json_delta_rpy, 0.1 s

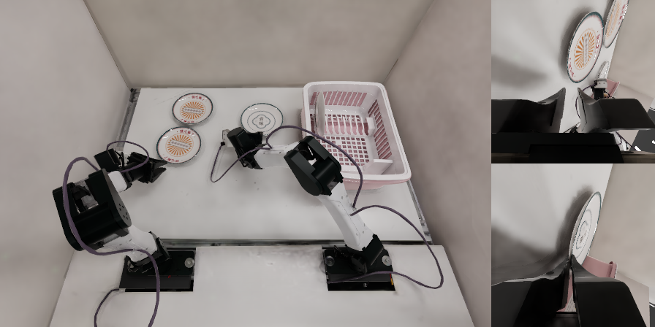R 490 -14 18, 86 -11 -49, 49 -3 87, 4. L 325 346 57, 72 -29 -63, 55 -32 77, 28. Camera -104 39 843, 48 0 -88, -1 -100 -1

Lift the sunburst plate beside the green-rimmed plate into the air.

{"right": {"position": {"x": -1.1, "y": -1.2, "z": 6.0}, "rotation": {"roll": -0.7, "pitch": 0.5, "yaw": 0.0}, "grip": 0.00}, "left": {"position": {"x": -0.2, "y": -0.3, "z": -10.3}, "rotation": {"roll": -0.9, "pitch": 0.2, "yaw": 0.0}}}
